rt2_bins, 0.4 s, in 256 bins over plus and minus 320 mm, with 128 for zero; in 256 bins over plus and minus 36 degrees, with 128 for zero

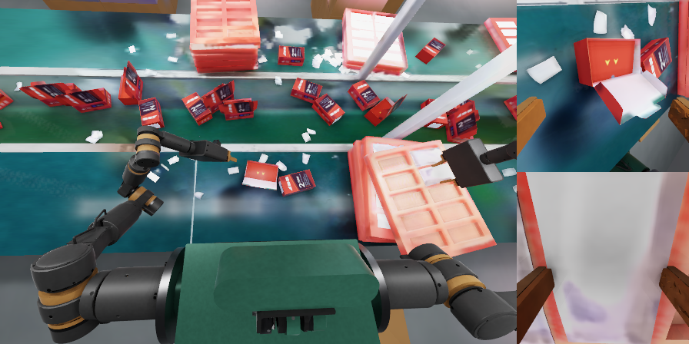R 314 -684 187, 1 0 -100, -98 -19 -1, 60. L 374 129 180, 4 -63 -77, -24 -76 61, 72. Camera 108 45 857, 30 -5 -95, -2 -100 5

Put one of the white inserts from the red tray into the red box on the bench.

0 128 128 127 128 128 128 184 128 128 128 128 128 128 1
